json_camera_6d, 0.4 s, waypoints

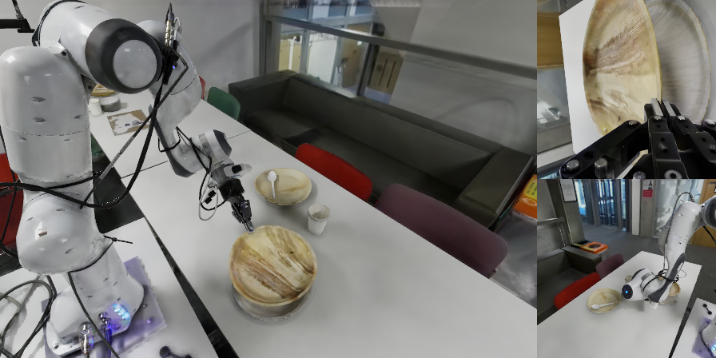R -57 159 826, 44 88 -18, -37 37 85, 4. Camera 765, 3 -78 -63
{"arm": {"position": [-0.057, 0.159, 0.826], "rotation": [-0.817, 0.306, -0.489, -0.374, 0.365, 0.853], "gripper": 0.004}}

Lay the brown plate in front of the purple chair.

{"arm": {"position": [0.100, 0.182, 0.823], "rotation": [-0.570, 0.460, -0.680, -0.538, 0.417, 0.733], "gripper": 0.000}}
